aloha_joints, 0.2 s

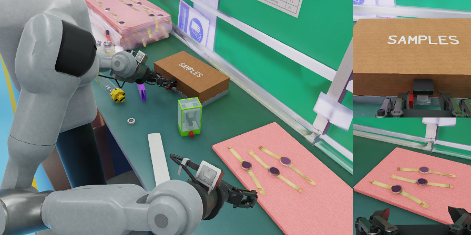R joints 83 -73 -85 116 4 -29 -78, 297 -467 186, 76 28 -59, 37 -93 4, 89. L joints 64 -60 8 -115 -52 25 -63, 454 164 64, 79 14 -60, 18 -98 1, 46. Camera -64 -776 793, 38 65 -66, 87 -50 0
[1.115, -1.042, 0.140, -2.013, -0.904, 0.431, -1.094, 0.52, 1.444, -1.269, -1.475, 2.028, 0.075, -0.499, -1.363, 1.00]

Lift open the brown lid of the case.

[1.105, -1.016, 0.172, -2.012, -0.879, 0.383, -1.088, 0.27, 1.444, -1.269, -1.475, 2.028, 0.075, -0.499, -1.363, 1.00]
